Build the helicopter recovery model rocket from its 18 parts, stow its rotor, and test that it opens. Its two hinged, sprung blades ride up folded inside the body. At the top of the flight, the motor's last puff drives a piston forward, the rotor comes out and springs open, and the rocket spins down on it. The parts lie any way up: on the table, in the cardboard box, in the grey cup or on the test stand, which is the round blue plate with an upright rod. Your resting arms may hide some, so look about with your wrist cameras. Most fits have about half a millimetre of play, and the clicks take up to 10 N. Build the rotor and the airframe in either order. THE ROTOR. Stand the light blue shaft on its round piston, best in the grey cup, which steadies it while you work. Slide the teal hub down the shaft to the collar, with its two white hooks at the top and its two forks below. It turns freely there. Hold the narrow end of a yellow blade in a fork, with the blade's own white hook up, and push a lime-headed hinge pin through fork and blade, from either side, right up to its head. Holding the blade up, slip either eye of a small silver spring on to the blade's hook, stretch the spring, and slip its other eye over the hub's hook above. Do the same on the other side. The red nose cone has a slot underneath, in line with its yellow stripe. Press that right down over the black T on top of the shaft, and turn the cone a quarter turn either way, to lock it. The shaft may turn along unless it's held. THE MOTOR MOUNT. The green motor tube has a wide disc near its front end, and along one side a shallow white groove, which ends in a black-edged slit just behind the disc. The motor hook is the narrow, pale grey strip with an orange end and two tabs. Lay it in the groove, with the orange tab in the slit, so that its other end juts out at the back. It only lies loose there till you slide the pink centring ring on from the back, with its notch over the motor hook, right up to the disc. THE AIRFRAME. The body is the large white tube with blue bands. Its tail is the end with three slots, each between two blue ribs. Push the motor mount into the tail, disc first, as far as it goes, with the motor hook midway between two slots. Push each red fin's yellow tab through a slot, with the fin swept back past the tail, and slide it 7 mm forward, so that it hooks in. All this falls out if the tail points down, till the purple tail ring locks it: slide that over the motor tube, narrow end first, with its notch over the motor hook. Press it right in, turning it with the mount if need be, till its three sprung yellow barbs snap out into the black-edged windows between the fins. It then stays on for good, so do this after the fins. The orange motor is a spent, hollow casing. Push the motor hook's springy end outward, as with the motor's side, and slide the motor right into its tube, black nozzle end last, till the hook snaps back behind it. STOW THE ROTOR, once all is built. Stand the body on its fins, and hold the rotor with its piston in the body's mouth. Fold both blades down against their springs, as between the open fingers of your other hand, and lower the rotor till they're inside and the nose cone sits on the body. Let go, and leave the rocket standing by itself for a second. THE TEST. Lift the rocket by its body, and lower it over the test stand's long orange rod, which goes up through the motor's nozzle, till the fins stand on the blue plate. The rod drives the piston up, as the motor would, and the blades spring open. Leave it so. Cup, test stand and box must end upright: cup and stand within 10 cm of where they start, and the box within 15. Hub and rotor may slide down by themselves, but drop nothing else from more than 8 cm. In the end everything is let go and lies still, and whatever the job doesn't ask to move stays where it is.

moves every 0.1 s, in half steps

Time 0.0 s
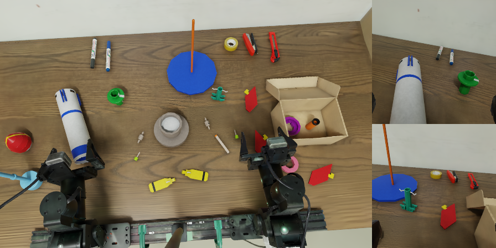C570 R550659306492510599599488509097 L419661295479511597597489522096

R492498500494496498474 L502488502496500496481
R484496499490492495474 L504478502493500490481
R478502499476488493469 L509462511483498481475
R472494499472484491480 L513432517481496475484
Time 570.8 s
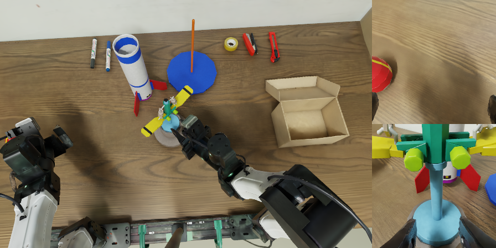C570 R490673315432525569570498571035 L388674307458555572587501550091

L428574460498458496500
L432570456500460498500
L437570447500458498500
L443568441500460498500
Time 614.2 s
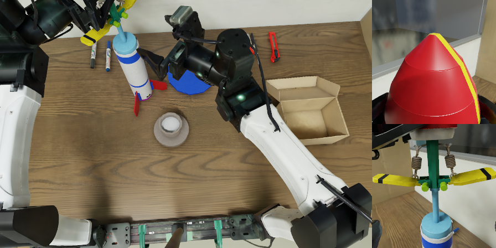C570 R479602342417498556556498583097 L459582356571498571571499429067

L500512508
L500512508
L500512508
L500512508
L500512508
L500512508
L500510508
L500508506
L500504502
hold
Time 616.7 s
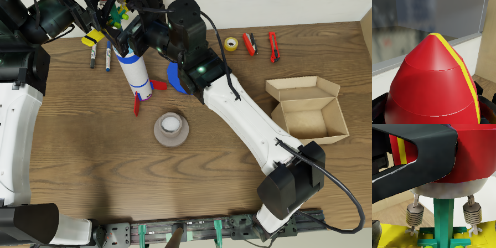C570 R458598354417498556556498583097 L459583357571499571571498429067

R472566533498502498500
R483572525496502496500
R487588519494502494500
R489596517494502496500
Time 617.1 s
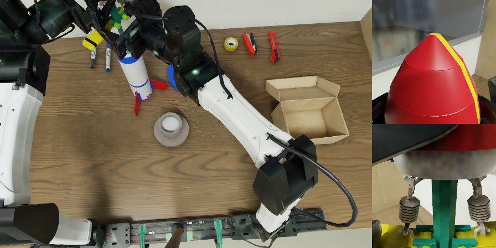C570 R457602355418495556557497582097 L459584357571499571571497429067

R489604517492502494500
R489608517488502491500 L500496500
R489606517489502489500 L500496500
R489592517488502491500 L500496500
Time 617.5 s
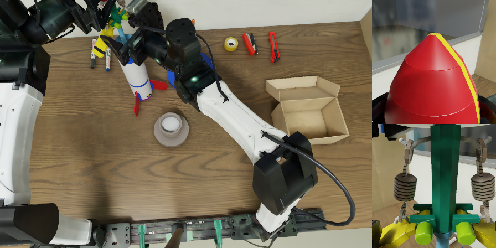C570 R457608355418494557557497582097 L459584357571500571571497429067

R489592517488502491500 L500496500
R487590517490500491500 L500496500
R487592517488500491500
R487592519488500491500
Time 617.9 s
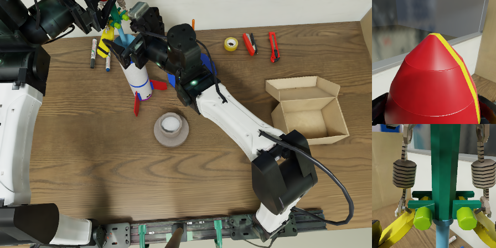C570 R457611355418493557557497582097 L459584357571500571571497429067

R487592517489500489500
R487578519490500491500
R487562517494500494500
R487552517496500496460
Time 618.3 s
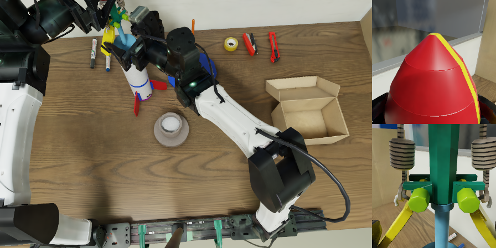C570 R457614355418494557557497582087 L459583357571499571571498429067

R489550515494500494460
R489548513494500494465
R491542512496500496483
R491542512496500496492
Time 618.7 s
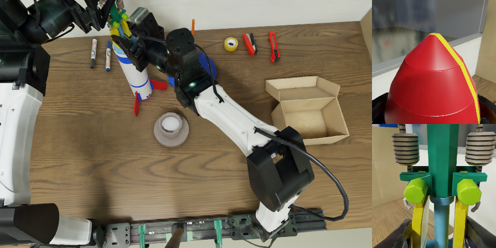C570 R457616356418494557557497582042 L459583357571499571571498429067

R489542513496500496500
R491538512494500494500
R494526508
R498506502
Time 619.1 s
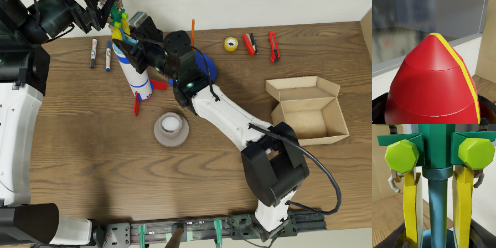C570 R456621357418498557557498582042 L459583357571499571571498429067

hold
R500496500
R500496500
R500496500
R500494500
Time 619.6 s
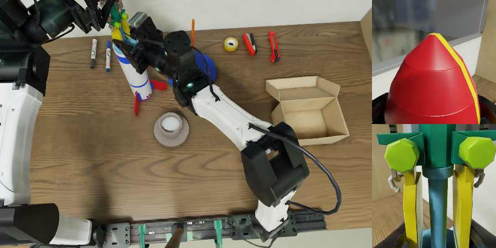C570 R456621357418498557557498582042 L459583357571499571571498429067

R500494500
R500494500
R500492500
R500492500
R500492500
R500492500
R500494500
R500494500
R500494500
R500494500
R500494500
R500494500
R500494500
R500494500
R500494500
R500494500
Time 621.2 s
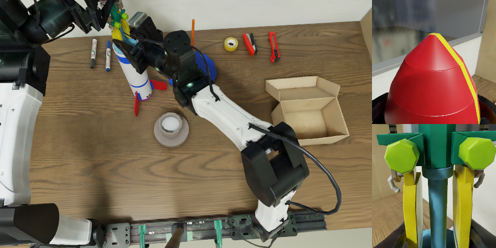C570 R455621357418498557557498582042 L459583357571499571571498429067

R500496500
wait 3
L500502500
L500506500
L498514500
L498520500
L498524500
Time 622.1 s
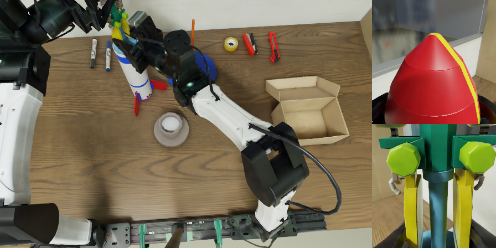C570 R455621357418498557557498582042 L459583357571498571571499429067

L498530500
L498530498
L498528496
L498524494
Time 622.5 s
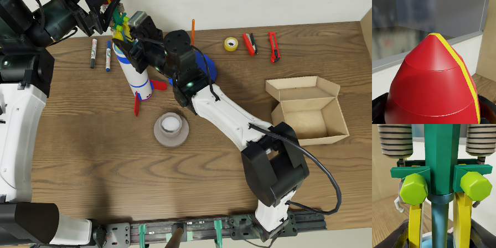C570 R455621357418498557557498582042 L459587358571499571571498429067

L498518492
L499512490
L499508490
L499504488
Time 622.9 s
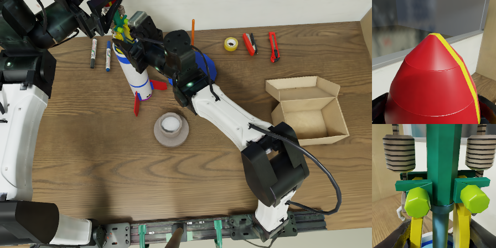C570 R455621357418498557557498582042 L459589359571499571571497429067

L499502488
L499502488
L499502488
L498500492
L498500494
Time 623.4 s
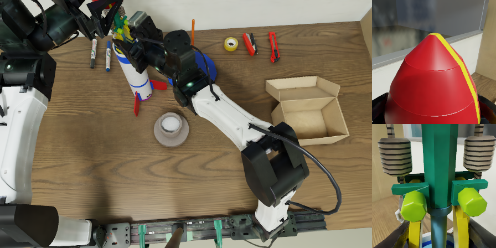C570 R455621357418498557557498582042 L459589357571499571571498429067

hold
hold
R500500500500500500540 L500500500
R500498500500500500540
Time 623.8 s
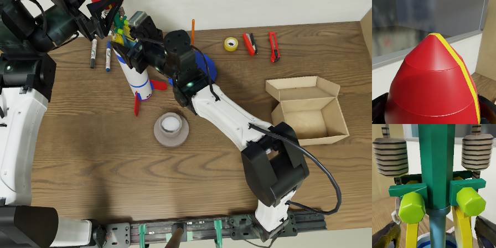C570 R455621357418498557557498582071 L459589357571499571571498429067

R518476499504502502535
R536450498508502506517
R555454483508502504508
R566458463508500504500
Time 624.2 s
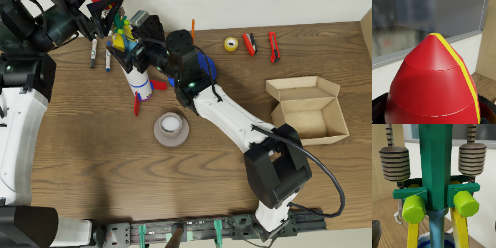C570 R458619356418496557558497582096 L459589357571499571571498429067

R581472450508500504500 L500502502
R585490446 L500504502
R583514448500498500500 L496518502
R581526450 L494534504502500500490
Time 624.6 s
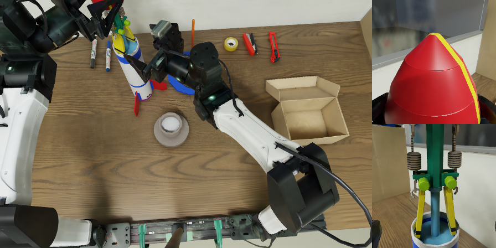C570 R470618348418494558558496581096 L459590357571498571571499429067

R558518465 L496530504
R552524467 L498538502
R556530463498500498500 L498540500
R550540469494500498500 L498552500
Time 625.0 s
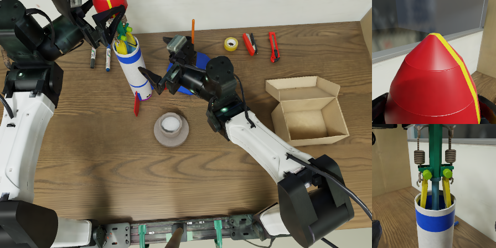C570 R477623343418496557558496582096 L459596358571498571571499429067

R533532478496500498500 L498558502
R519518485 L498556500
R516512491 L498554500
R516502493 L498562504496500502490
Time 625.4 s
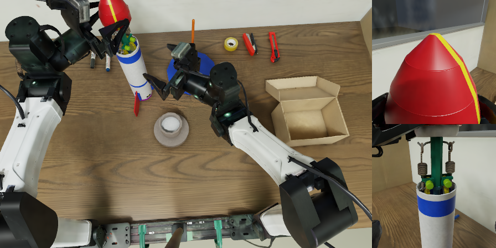C570 R479626342418497557557497582096 L459606358571498571571499429067

R516500493 L497572510494500502490
R516500493 L497556510
R516498493 L497560512494500500490
R512496495 L499568516492500500490
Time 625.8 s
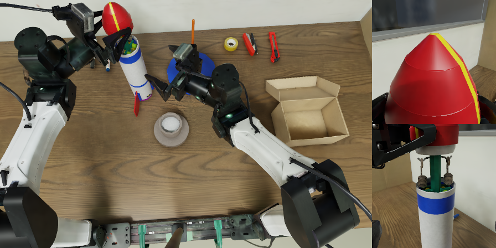C570 R480627341418497557557497582096 L459611357571498570570499429067

R508496496 L499574518490500501490
L499576518488500501490
L499572518490500499490
L499566516492500500490
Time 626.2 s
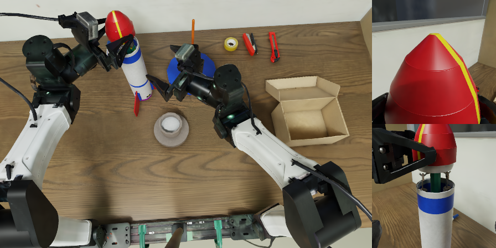C570 R481626341418497557557497582096 L459617357571498570570499429067

L497562516492500502490
L497558512492500502490
L499554510
L500552508496500500490
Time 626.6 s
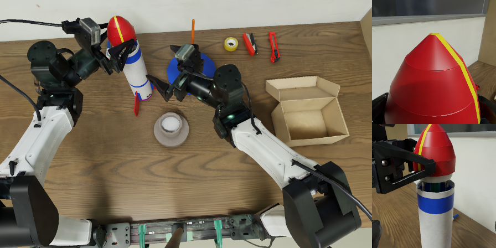C570 R481626341418497557557497582096 L459621357571498570570499429067

L499548510
R498504502 L502546508494500500490
R496508502498500500500 L502544506494500500490
R496508504 L502542508494500500490
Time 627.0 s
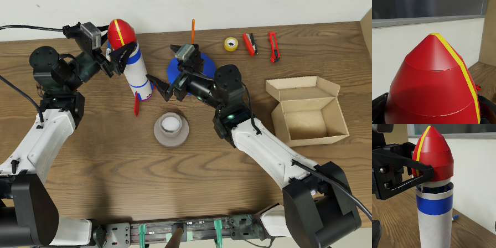C570 R481626340418496557557497582096 L459622356571496570570501429067

R496510502 L499540510492500500490
R496510504 L499536512490500499490
R496510504 L499536512490500499490
R496510504 L499536512492500500490
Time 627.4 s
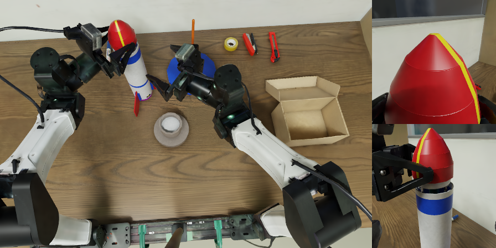C570 R481626340418496557557497582096 L459623356571496570570501429067

R496510504 L499532510492500500490
R496510504 L500524506494500500490
R496508504 L500508502
R496508502
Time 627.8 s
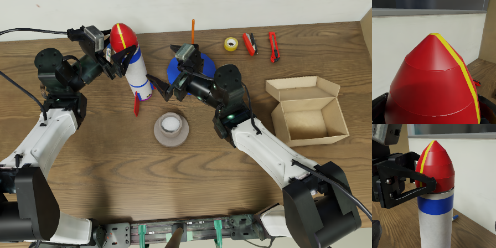C570 R481626340418496557557497582096 L459626357571498570570498429067

R498508504
R498508504
R498508504
R500506502
hold
